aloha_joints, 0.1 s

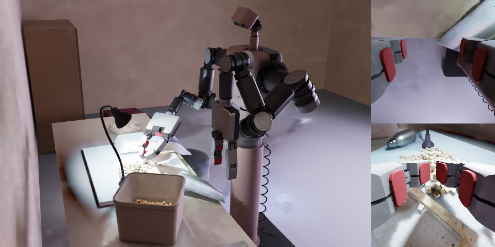R joints -84 92 -153 103 -20 -55 -151, 546 -10 51, 65 55 -52, 64 -77 -2, 14. L joints -148 -73 115 -114 -73 147 -71, 336 417 153, -2 -3 -100, 0 -100 3, 105. Camera 945 1681 851, -32 -88 -34, -94 34 0
[-2.582, -1.275, 2.007, -1.983, -1.275, 2.563, -1.240, 0.99, -1.458, 1.599, -2.675, 1.804, -0.356, -0.958, -2.634, 0.13]

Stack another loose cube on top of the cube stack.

[-2.578, -1.278, 2.008, -1.991, -1.280, 2.563, -1.251, 0.99, -1.600, 1.670, -2.733, 1.844, -0.502, -1.000, -2.649, 0.13]
